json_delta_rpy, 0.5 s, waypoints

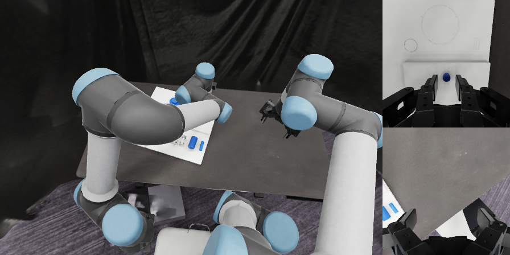R 330 -253 307, -2 1 -100, -66 -75 1, 85. L 559 3 64, 0 0 -100, -26 -96 0, 27. Camera -87 49 963, 52 0 -85, 4 -100 3

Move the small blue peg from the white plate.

{"right": {"position": {"x": 0.0, "y": 0.0, "z": -0.1}}, "left": {"position": {"x": -0.2, "y": 0.2, "z": -19.9}, "rotation": {"roll": 0.0, "pitch": 0.1, "yaw": 0.0}}}
